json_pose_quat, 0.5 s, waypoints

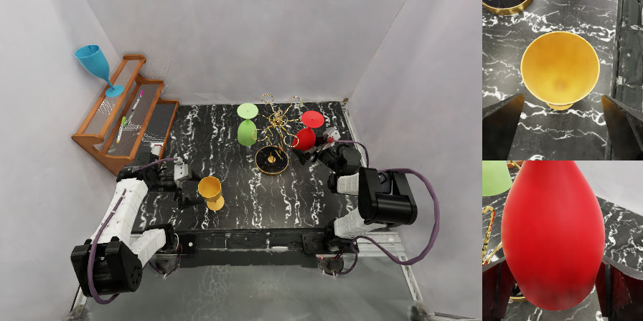R 362 -227 161, 75 66 4, 66 -75 2, 82. L 165 178 163, 14 -90 -41, -98 -18 5, 88. Camera -126 8 851, 51 2 -86, 0 -100 -3
{"right": {"position": [0.362, -0.227, 0.161], "rotation": [0.248, -0.645, -0.253, -0.677], "gripper": 0.082}, "left": {"position": [0.165, 0.178, 0.163], "rotation": [0.365, 0.655, -0.525, 0.403], "gripper": 0.088}}

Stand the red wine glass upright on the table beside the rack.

{"right": {"position": [0.364, -0.234, 0.177], "rotation": [0.164, -0.668, -0.278, -0.670], "gripper": 0.062}}
